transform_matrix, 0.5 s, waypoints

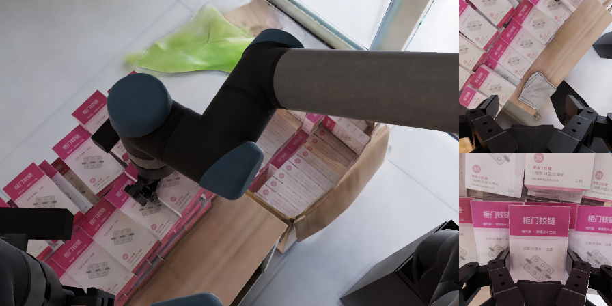R 437 33 611, 0 0 -100, 22 -98 0, 62. L 324 251 820, -3 1 -100, -67 -74 1, 85. Camera 157 132 1462, 27 -23 -94, -65 -76 0
right matrix: 0.976 0.216 -0.001 0.437 0.216 -0.976 0.001 0.033 -0.001 -0.001 -1.000 0.611; gripper: 0.062
left matrix: 0.740 -0.673 -0.025 0.324 -0.673 -0.740 0.006 0.251 -0.022 0.013 -1.000 0.820; gripper: 0.085

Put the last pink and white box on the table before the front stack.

right matrix: 0.976 0.216 -0.003 0.436 0.216 -0.976 0.000 0.029 -0.002 -0.001 -1.000 0.640; gripper: 0.085
